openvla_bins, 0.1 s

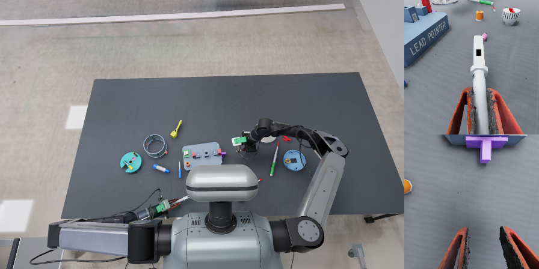R 211 66 1133, -24 41 88, -13 -91 39, 23. L -124 338 1093, 87 -25 43, 41 85 -33, 12. Camera 1189, -2 -40 -92

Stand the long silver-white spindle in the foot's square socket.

128 128 128 128 128 128 66 131 118 127 145 131 130 0
